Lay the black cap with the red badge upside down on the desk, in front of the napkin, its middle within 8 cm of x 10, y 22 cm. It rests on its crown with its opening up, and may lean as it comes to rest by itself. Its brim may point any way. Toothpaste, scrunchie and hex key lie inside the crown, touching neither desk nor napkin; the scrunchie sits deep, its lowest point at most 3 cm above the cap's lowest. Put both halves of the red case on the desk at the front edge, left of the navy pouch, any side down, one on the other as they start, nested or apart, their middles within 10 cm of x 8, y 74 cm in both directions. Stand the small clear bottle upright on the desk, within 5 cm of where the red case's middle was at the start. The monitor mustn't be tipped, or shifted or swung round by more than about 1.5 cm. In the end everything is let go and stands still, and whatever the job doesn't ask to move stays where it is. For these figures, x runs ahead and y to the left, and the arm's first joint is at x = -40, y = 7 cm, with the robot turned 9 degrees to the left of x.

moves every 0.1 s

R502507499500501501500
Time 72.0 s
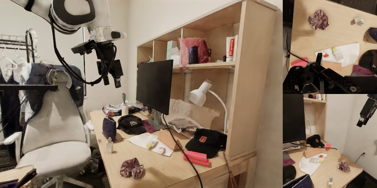C508 R471516392515597519433496574087e367441306

R504514498499503501500
R510534495498507502500
R517550493498512503500
R524571490497516504500
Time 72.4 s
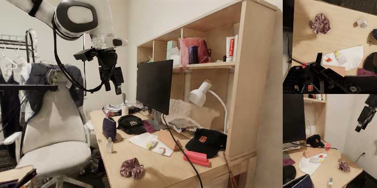C508 R473525391513598516438495578087e370440309

R529584488496519505500
R531591487495520506490
R532594488494520506490
R533594488494520506485
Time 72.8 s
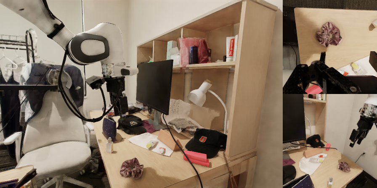C508 R480551386509599510454495589077e384438320

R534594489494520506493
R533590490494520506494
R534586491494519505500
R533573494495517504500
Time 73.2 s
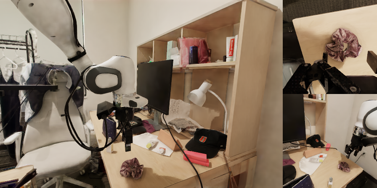C508 R486577382503600504473497596070e403440332

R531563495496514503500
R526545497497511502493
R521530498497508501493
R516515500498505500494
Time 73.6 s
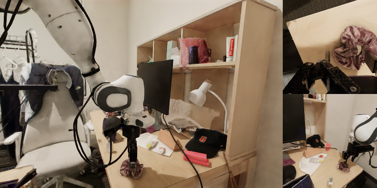C508 R491592381499600501483499599063e417446339

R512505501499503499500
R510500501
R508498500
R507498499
